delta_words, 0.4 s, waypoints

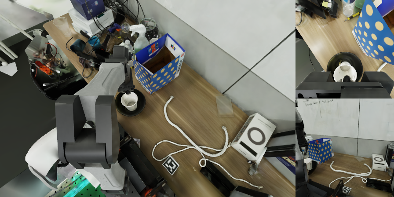R -99 598 306, -3 94 34, 99 -2 13, 20. Camera 784, 0 91 41, 100 0 0

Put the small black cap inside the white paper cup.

R right 1 up 16 near 13 ccw 5 tipleft 1 close 6
